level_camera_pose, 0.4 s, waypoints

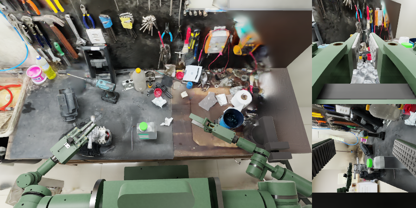R 165 994 312, -82 21 52, 26 97 1, 85. L -327 1018 284, 68 1 73, 73 0 -68, 15. Camera 1296, -1 93 36, 100 1 0
R541748328418521552526597501085 L418754321568501573573500432015

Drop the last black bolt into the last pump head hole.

R541749328418522553526597501085 L418753321568500573573500432023
